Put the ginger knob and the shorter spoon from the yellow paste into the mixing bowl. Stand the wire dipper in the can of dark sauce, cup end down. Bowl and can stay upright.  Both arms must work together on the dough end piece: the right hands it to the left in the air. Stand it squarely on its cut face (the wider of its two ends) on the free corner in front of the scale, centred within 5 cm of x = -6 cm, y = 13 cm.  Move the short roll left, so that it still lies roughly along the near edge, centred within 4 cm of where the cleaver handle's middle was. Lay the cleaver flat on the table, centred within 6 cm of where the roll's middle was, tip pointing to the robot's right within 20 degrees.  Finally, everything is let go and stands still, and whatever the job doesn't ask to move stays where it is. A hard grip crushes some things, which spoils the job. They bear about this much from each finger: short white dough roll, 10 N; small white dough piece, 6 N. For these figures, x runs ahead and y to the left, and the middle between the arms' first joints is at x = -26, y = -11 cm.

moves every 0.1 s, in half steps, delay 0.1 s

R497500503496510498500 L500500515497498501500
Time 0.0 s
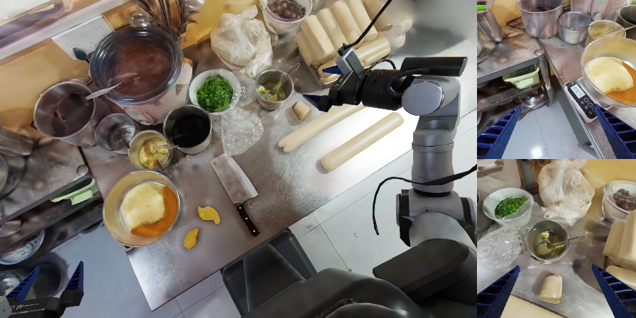C576 R553649344437558552562498578104e605627248 L386650219491559580599499512103e439620121

R493502508490520498500 L502500531493496501500
R481500514486536498500 L511498569487494506488
R477502519479552498500 L513498596482492508488
R466498519481556499500 L521492619481494510484
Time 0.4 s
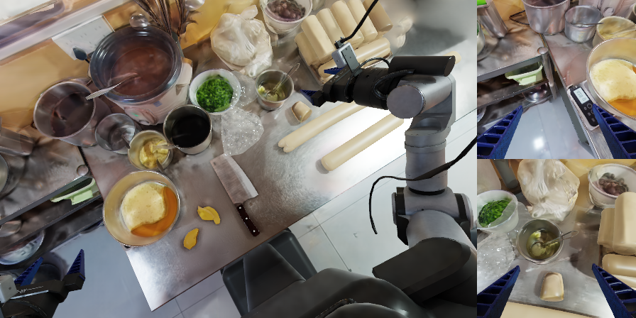C576 R553650347451565559579504561104e602627251 L386651228484565574598502519095e432619126

R465498523485560500500 L520494622477492508489
R465502523488562502493 L521494625477492508484
R466504521492562503493 L517496623477492508489
R466510521497562503481 L518496622477492508485
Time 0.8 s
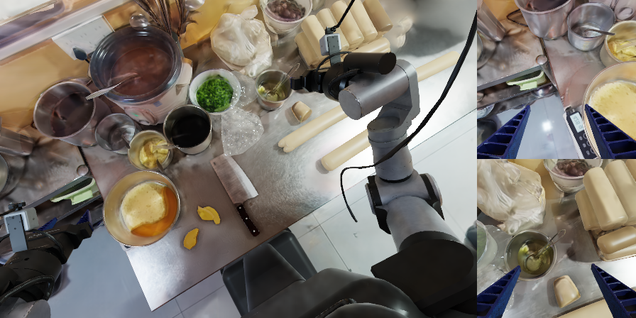C576 R549651352482571568598509516100e588629259 L388651252475575561596511526075e416617151

R466516521498562504485 L515496623477490508489
R466520521500562504472 L522498621475488509484
R469522522505564504479 L527498619473488508489
R471524518510562502469 L557506594471488508484
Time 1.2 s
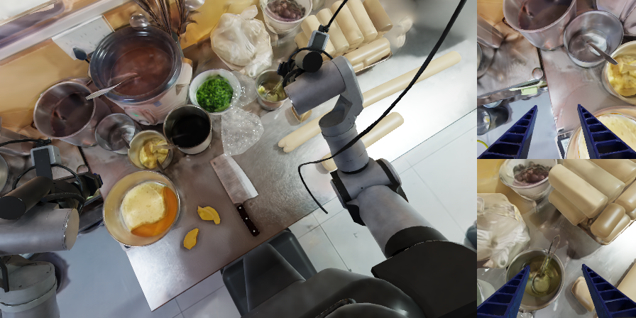C576 R544654357514571569594513468070e569630266 L392651277466583544592522531055e414613187

R472526517513560501479 L580514569468486509489
R477520514511542500481 L603522533472490506488e565468600
R481512510506526500491 L611522504476492505493e555480567
R494506504503512499495 L611526487476494505491
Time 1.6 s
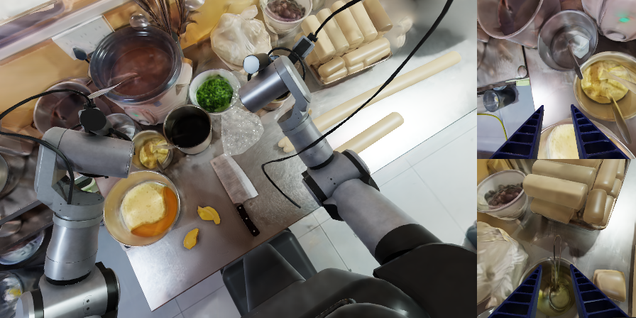C576 R540658361539565565575518436040e553626268 L410654288459588523588532534038e427606213

R493502501 L616526486479496504494
L606524484481496505493
L597520485480496507495
L567514490485498505495
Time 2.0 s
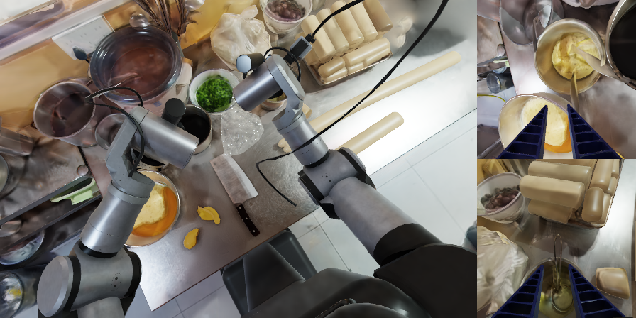C576 R539658361541565564573518434037e550625269 L434660285457590507586539532028e438602223

Re508496507 L539508494492498503500
Re508496507 L515504495
L504500500
hold
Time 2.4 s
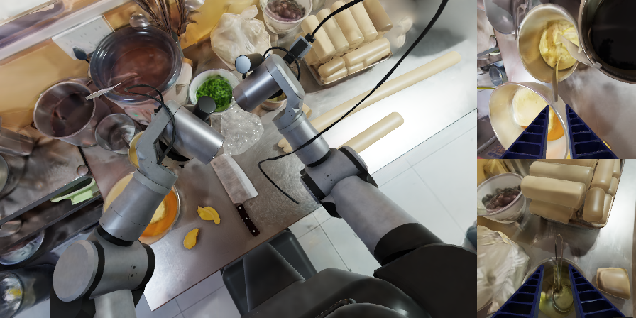C576 R539658361541564564573518435037e551625270 L442662284455589502585542531024e445599228

hold
hold
hold
hold
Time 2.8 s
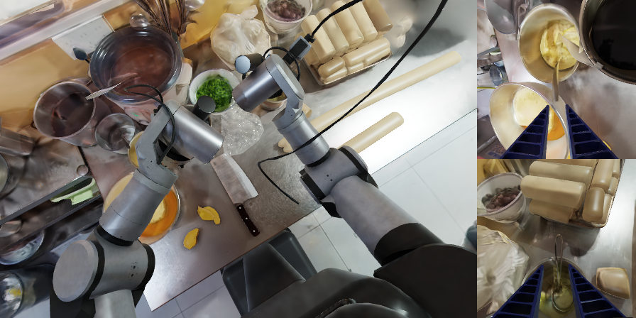C576 R539658361541565564573518434037e551625270 L442662284455589502585542531024e445599228

hold
hold
R506508507 L493514497500498500500
R510516513 L483528495500496500500
R518528525500502500500 L474544496
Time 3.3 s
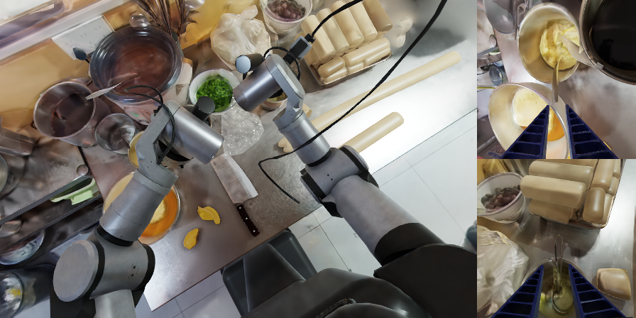C576 R539659362541565564573518435037e551624270 L441663284455589502585542532024e444599228

R524540536 L471552497e491500496
R524536531 L477544497e492492499
R519528523500502500500 L478526502
R512520518 L490514503500498500476
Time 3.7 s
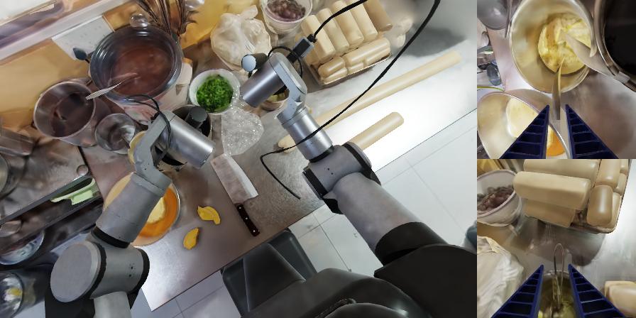C576 R544666368542564564573518434037e552623272 L436672284455589501585542533024e443600227

R511516515 L496508498500498500476
R507508509499500502463 L500504500500500500490
R502504505499500502463 L500502500500500500492e496482505
R499500502500500500478 L500502500500500500492e496482505
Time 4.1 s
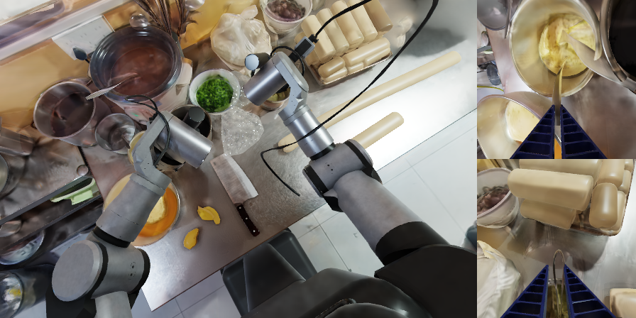C576 R545669370542565563572518433016e552622273 L435673284455589501584542534009e443600227

R499500502500500500491 L500502500500502500492
R500500500500500500491
R500500500500500500491
hold
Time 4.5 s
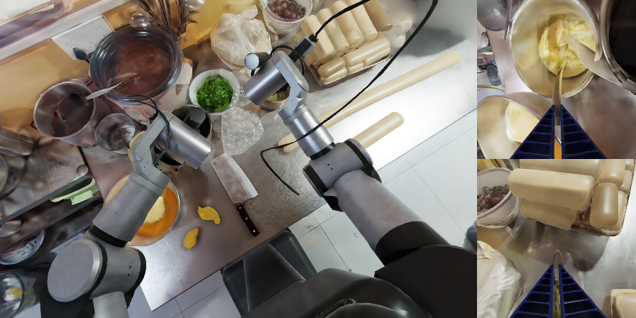C576 R545669370542565563572518433010e552621273 L435674284455589501584542533009e442598227

hold
hold
hold
hold
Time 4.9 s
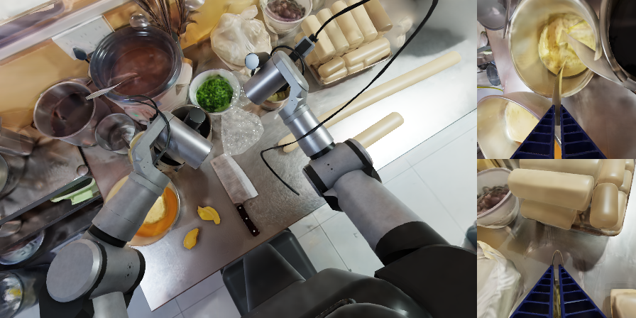C576 R545669370542565563572518433010e552621273 L435674284455589501584542533009e442598227

R499484502 L505488498
R500470504 L512476496
R498446510 L515462495
R498434510 L517454496
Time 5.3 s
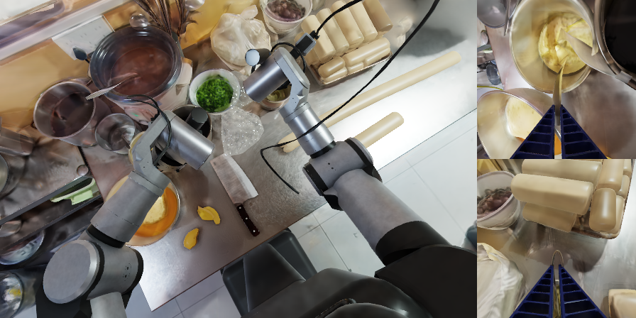C576 R546665371542565563572518433010e552620274 L437671283455589501585542533009e441596227

R496420509 L515440489506500507492e480454503
R497414507 L513428484511500509492e472444500
R496428509 L506418481514502514492
R497450507 L508418475516502515492
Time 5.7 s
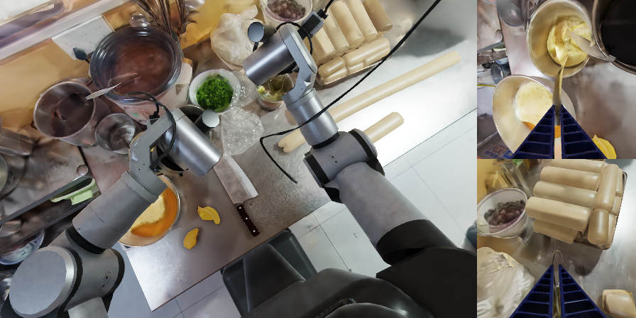C576 R545650372542565563572518433010e551616277 L440659279452587504582544536009e437588227

R499478502 L509434482514502512492
R499490502 L506452490510502508492e488450497
L498474495505502504492e494466500
L495488502
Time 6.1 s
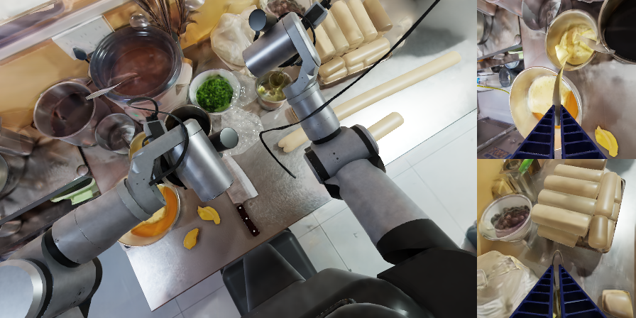C576 R545645373542565563572518433010e551614279 L442647276446584511580546539009e434581226

hold
hold
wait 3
R486498492500494500491 L490500487502510496492
R471494486499488502491 L483502474503520493492
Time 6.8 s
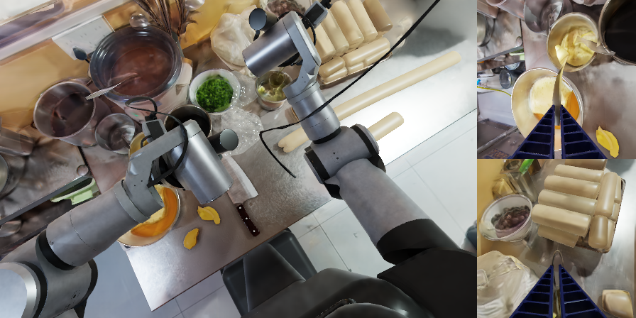C576 R545645373542565564573518434010e551614278 L441646275447583513580546538009e431579223

R434490471497474503491 L468508446507538483492
R409484459496462505491 L458510427512556477492e370460357
R392478452498456506491 L452516411515562478492e375460307
R391476449500456504491 L451522407519562480492
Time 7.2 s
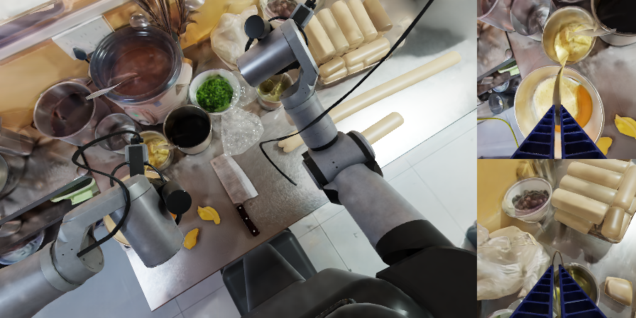C576 R530642366526568569585519450010e551617276 L433648265464587534593533514009e412574202

R385476447502456505491 L457540416520546482492
R388478446502456505491 L461550432524532484492
R388482446505456504491 L466568445522522483492
R388486446507456503491 L464576451519512484492
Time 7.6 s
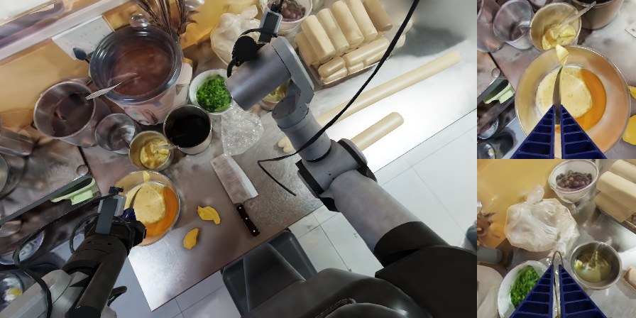C576 R507637356500567574595522480010e548621272 L424655251490581558597522486009e401569163

R386490445507458503491 L469572459515508484492
R386492445509460504491 L473566465512506487492
R384496445509460504491e500504496 L482550480507502494492
R387500443510462502491e502500501 L491538490
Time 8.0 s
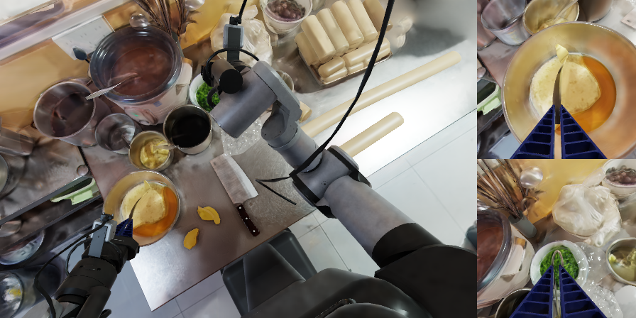C576 R483634345475562574596525511010e546624269 L419668245501574567597514482009e402570151

R390498447514464502491 L501518503500500500522
R385498443514462503491 L500508500500500500522
R393512446514466503491 L498502499500500500516
R403524452514470503491e499498502
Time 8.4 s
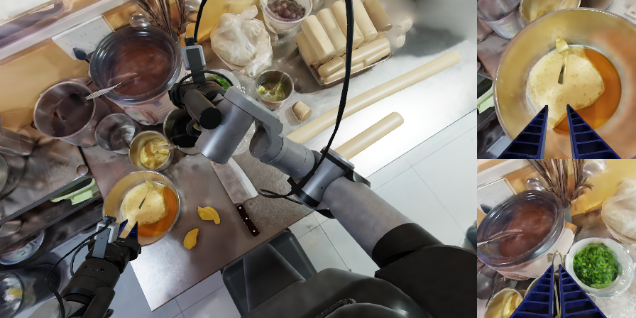C576 R460634334454554571589524539010e545624268 L419672244502574567597514482028e402573151

R442558468506482500491e516504502
R480580490503492499491
R499594497
R503596499
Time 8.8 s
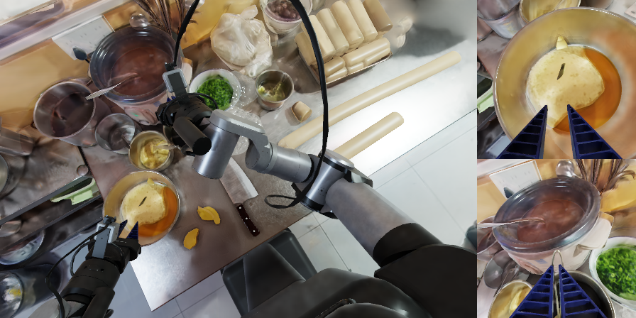C576 R449645329445550567583524550010e546626266 L418672244502574567597514482029e402573151

R502580496
R502566496e512504498
R501546498e510498508
R502536501
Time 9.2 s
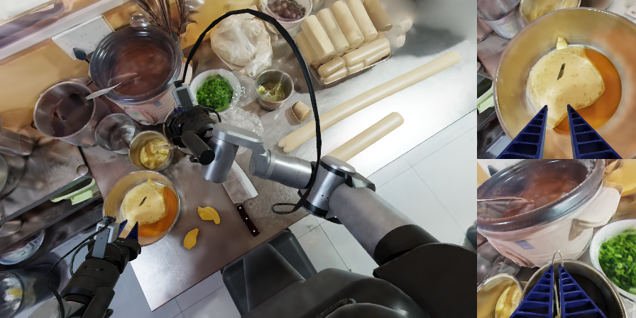C576 R450660328446551567583524550010e549629264 L418672244502574567597514482029e402573151

R496518498500500500525
R499510497500500500525
R499506497500500500519e503494508
R501506498e503494510
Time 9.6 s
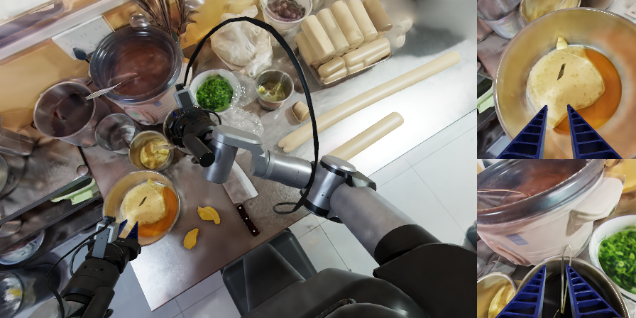C576 R450663329446550567584524550032e549629264 L418672244502574567597514482029e402573151

hold
hold
hold
hold
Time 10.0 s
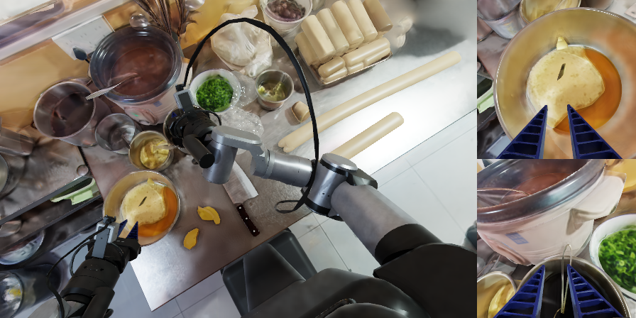C576 R449663329446550567583524550034e550629265 L418672244502574567597514482029e402573151

hold
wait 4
R507486488 L501486498489498500500
R515474478 L504470495478496500500
R539458468497498497500 L541458491466488499509
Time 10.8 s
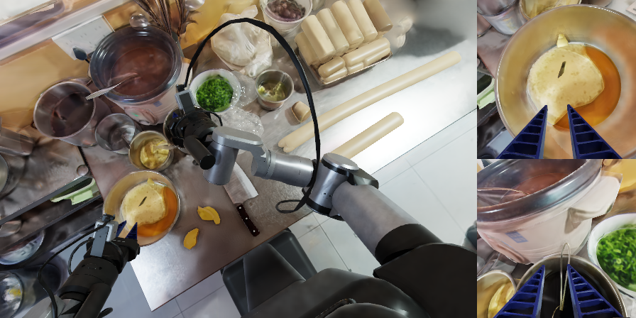C576 R451662327446551567584523549034e552629266 L418670243501578563598512483029e402571154

R562450465495498491500 L575456481455482499509
R591460487490498483514 L611458480456484497515
R612482506484498476514 L616464480459482501511
R629490528483500472518 L617486472460484503514
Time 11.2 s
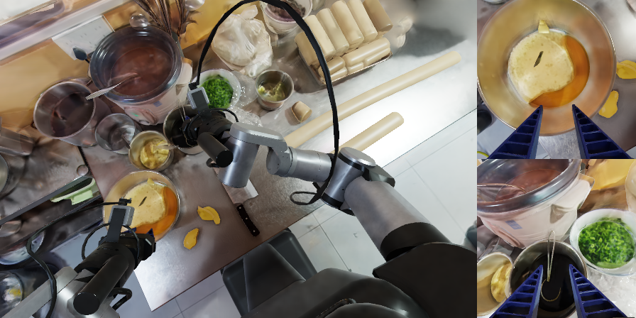C576 R466655323451561562585518549043e561627269 L434663238495594534600507495045e402570169

R626494525480496470512 L613502470463486507509e535558654
R627498528479496472515 L590536463470494510506e542574625
R624498529479496472509 L574562461479500509500
R627506528478496469510 L545558462486500507500
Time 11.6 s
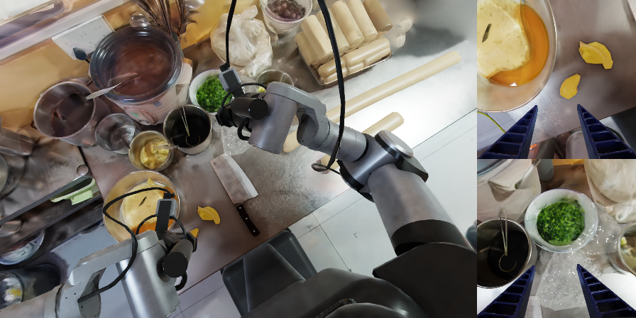C576 R493656327465579550586506551063e573618276 L456666232488599510599511502057e407581196

R629510528478498469506 L525540476492502503500
R628516526477496471505 L507520488
R628522524475496471500 L500506494
R629526522475496471500
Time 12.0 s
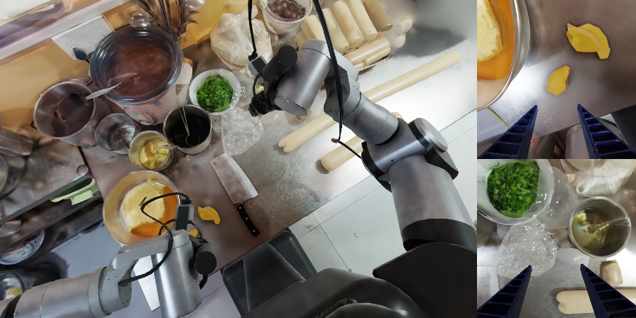C576 R520659332483593534584496554071e582609280 L461673227487599505599513501057e412588203

R626526519473496472500e527446518
R619534520477496478500e525450512
R613542524482496480500
R576542514489500489500
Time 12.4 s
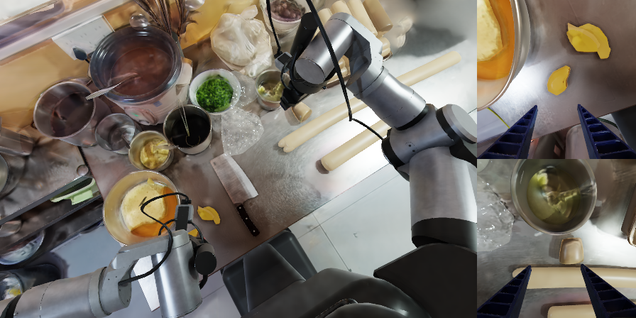C576 R546666336500599516580490560072e587601283 L460673227486599505599514501057e412588203

R543534511
R517518505 Le502490505
R506506500e504490502 Le502490505
Re503490503
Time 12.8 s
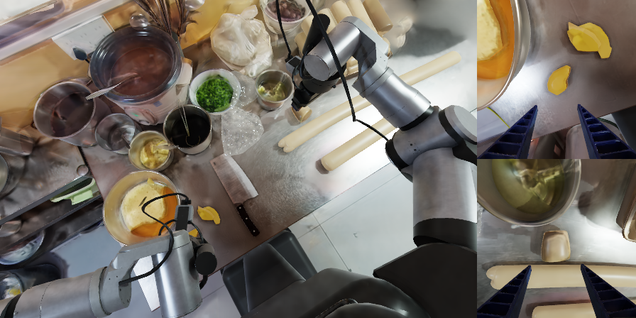C576 R554671338502599513580490559072e589601282 L460673227486599505599514501057e412587204

hold
hold
hold
hold
hold
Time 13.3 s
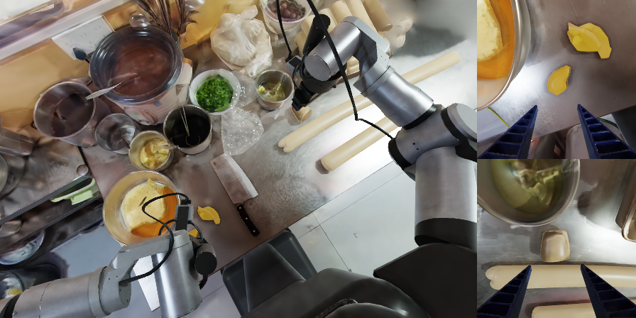C576 R554671338502599513580490559072e590600282 L460673227486599505599514501057e412587204

hold
R500514500 L497514501
R501528503 L497526501
R505552504 L493548501
R506568507 L492564503500498500500
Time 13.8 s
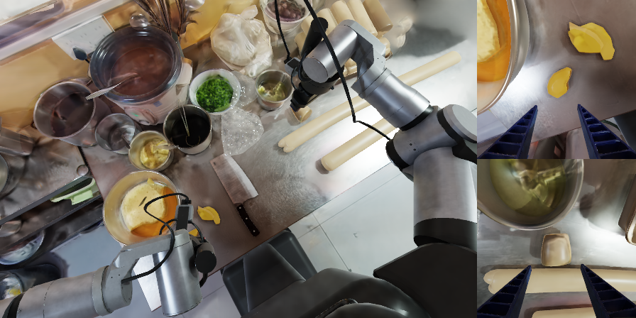C576 R553675339502599514580490560072e589601282 L460677228486599505599514501057e412589203

R507566505499500497495 L492560499499498502495
R507554503499500497495 L494548498499498502495
R506540502498500499495 L496536500498500499495
R506530502500500500495 L496528500498500499495e502524490
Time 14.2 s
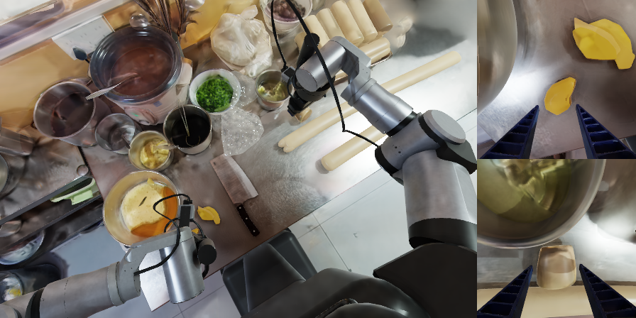C576 R554687340503599514579490560068e585606281 L458688228486599505599514502053e413595203

R504516502500500500495 L497516503500500500495e501520492
R503510499498500499495 L500508500500500500495
R503506499500502500495 L498502504502500501495
R502502501500502500495 L499500502502500501495
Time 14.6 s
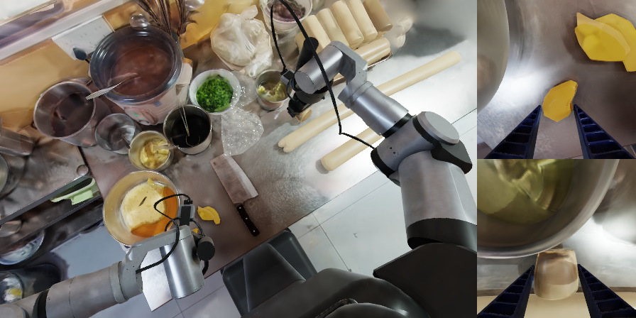C576 R554690340503599513579490560061e584607281 L458691228486599504599514501046e413597201

R502500501500500500495 L499500502500500500495
R502500501500500500495 L500500500500500500495
R502500501500500500495 L499500502500498500495
R502500501500500500495 L499500502500500500508
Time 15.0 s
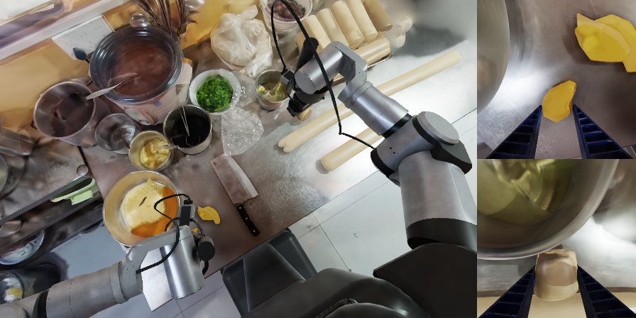C576 R555690340503599513580490560054e584607281 L458691228486599504599514501044e413597201

R500500500500500500495
R500500500500500500495
R500500500500500500495
R500500500500500500495
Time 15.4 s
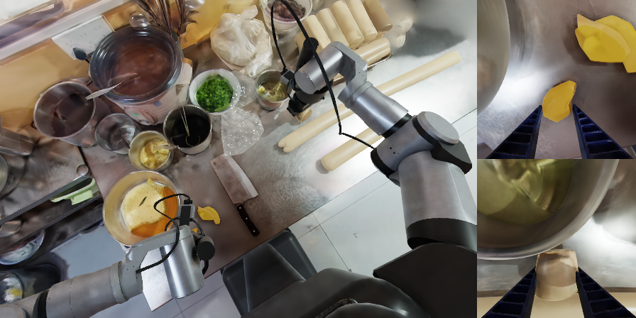C576 R555690340503599513580490560050e584607281 L458691228486599505599514501044e413597201

R500500500500500500508
R500488500 L501488498
R498474499 L503476499
R494452498 L504448502
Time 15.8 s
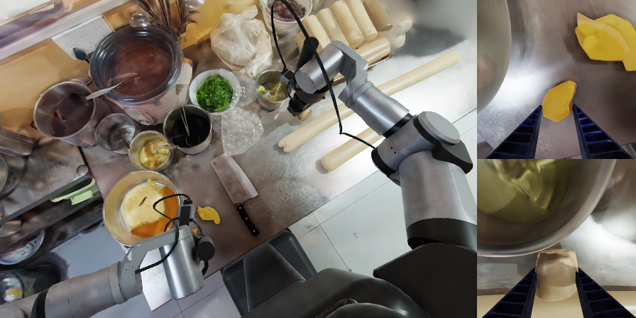C576 R555689340503599513580490560050e585606281 L458689228486599504599514501044e413596201

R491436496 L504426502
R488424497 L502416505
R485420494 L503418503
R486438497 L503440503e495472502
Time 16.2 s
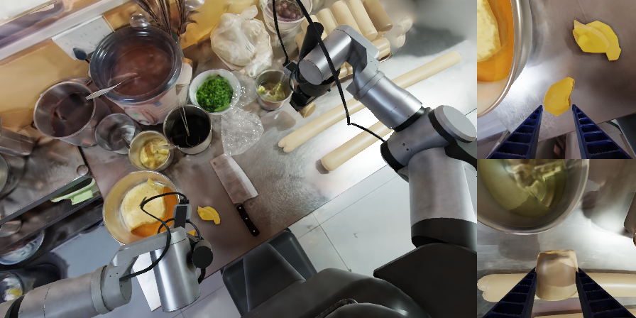C576 R554676339503599513580490559050e587602282 L459675227486599503599514502043e411589202

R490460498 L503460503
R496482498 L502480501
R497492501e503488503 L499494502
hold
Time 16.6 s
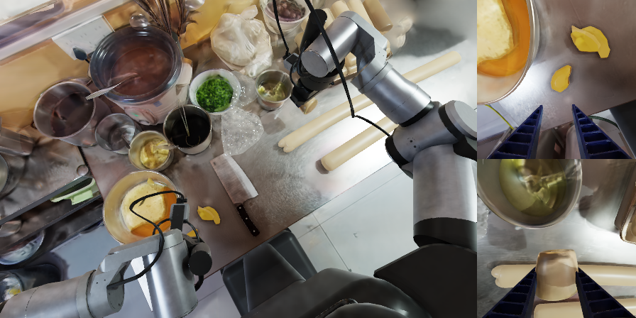C576 R552669338503599513580490560050e588599283 L459668228486599504599514501042e411585202

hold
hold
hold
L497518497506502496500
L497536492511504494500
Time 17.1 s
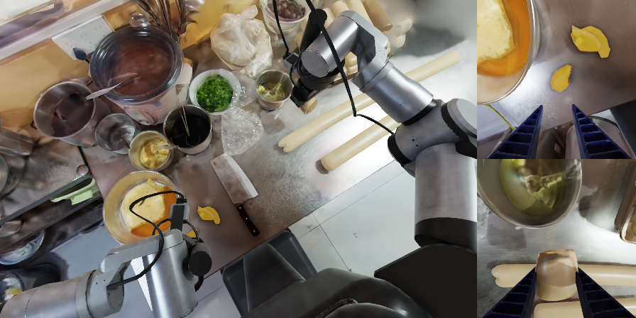C576 R552669338503599513580490560050e588598283 L459668228487599506599513501042e410586201

L497564481515508489514
L497584481519512486512
L497582481508506490507
L499570493
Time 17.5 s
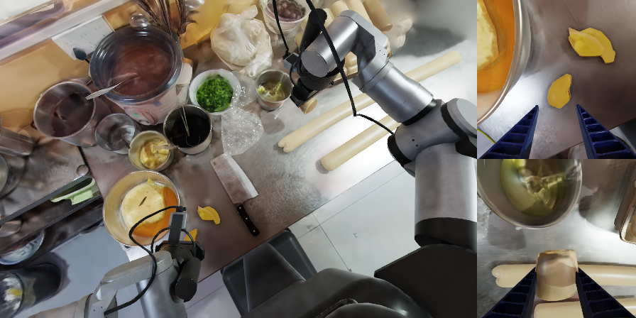C576 R552668339503599513580490560050e588598283 L458681227494598519600506497054e406592190

L498550506
L497536503e507532492
L499520502500500500495e504524491
L500508500500500500495
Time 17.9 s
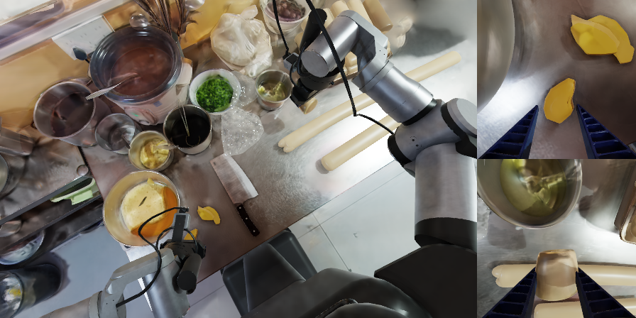C576 R552668339503599513579490560050e588598283 L457690227495598519600505496055e407598188

L501502503500500500495
L501502503500500500495
L501500503500500500495
L499500502500500500495
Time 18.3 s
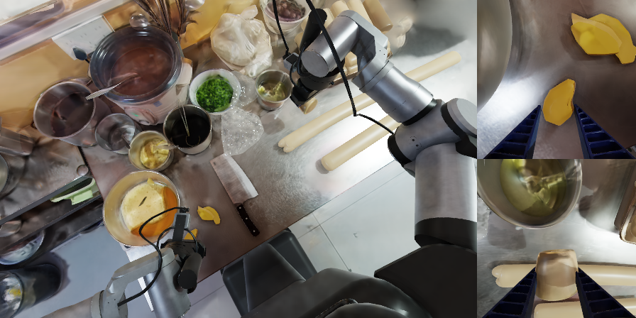C576 R552668339503599513579490560050e588598283 L457692227495598519600505496047e407599187

L499500502500500500495
L500500500500500500495
L500500500500500500495
L500500500500500500495
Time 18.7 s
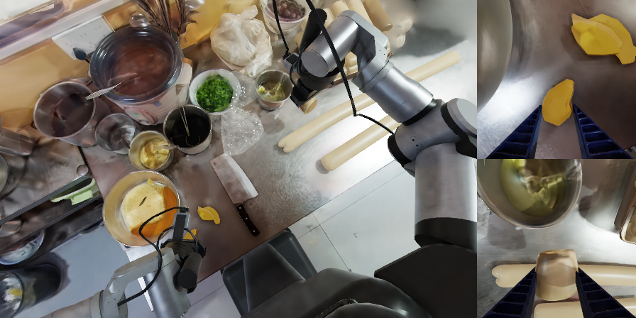C576 R552668339503599513579490560050e588598283 L457692227495598519600505496044e407599187

L500488500500500500508
L501476498
L501446498
L502426496
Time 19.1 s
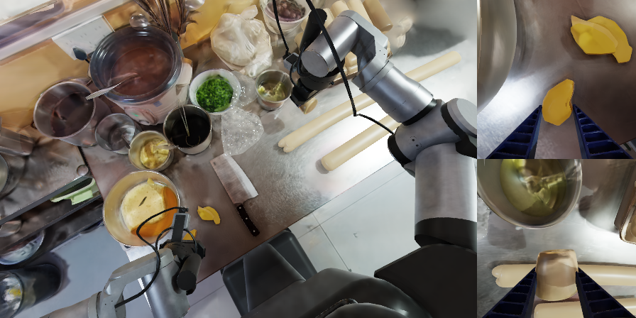C576 R552668339503599513579490560050e588598283 L457688227495598518600505496044e406596188

L502418501
L503418499
L502438501e494478493
L501460503e496492494
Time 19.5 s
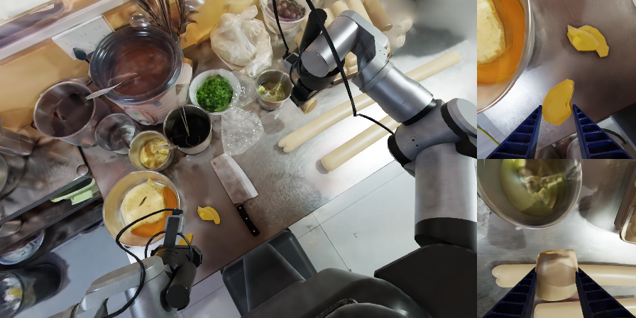C576 R552668339503599513579490560050e588598283 L458674226496598518600505497044e404588188

L501482498
L499494502
hold
hold
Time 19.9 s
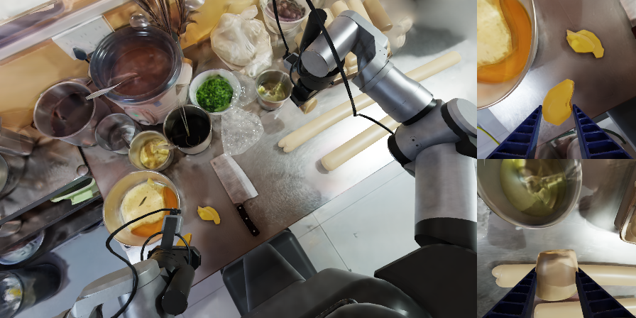C576 R552668339503599513579490560050e589598283 L458669226495598519600505496044e404586187

R487494490501492507500 L494484509493502497500
R474488479502484512500 L491470518486504492500
R449478456505470524500 L462458558486502492500
R423468439507458535500 L437454580484500491500
R412464430511456537500 L415472597497496497500
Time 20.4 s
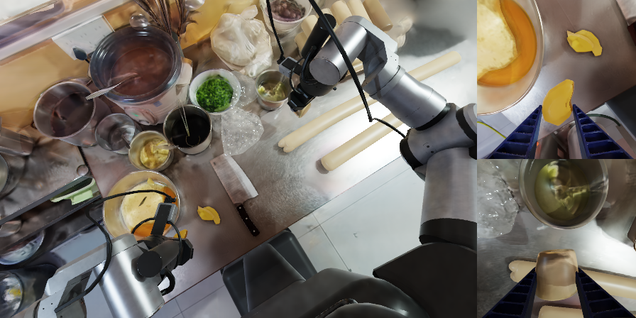C576 R543665332487598515569498572050e595598280 L453663232502600507600499491044e404582188

R406466428514458536500 L402498598509494506500
R400468427517460533500 L412526579510494506500e502528501
R401470430518464531500 L425540567509494504500e504540502
R397472430517468526500 L458560535503494497500
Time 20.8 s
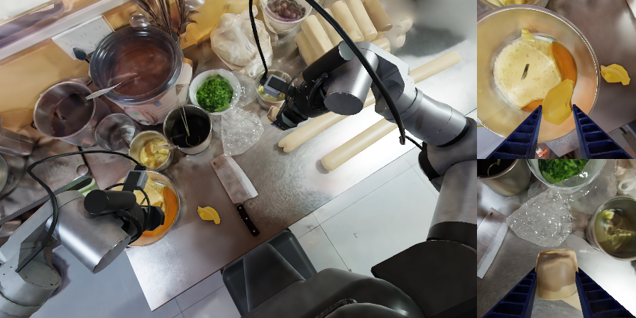C576 R523657318458589517544504590050e603600274 L435664250499599511600502493044e404582189

R395476434516472524500 L481568514
R391476434514474523500 L496558498
R391478434515478521500 L500540496
R388476435517480522500 L499522497500500500514
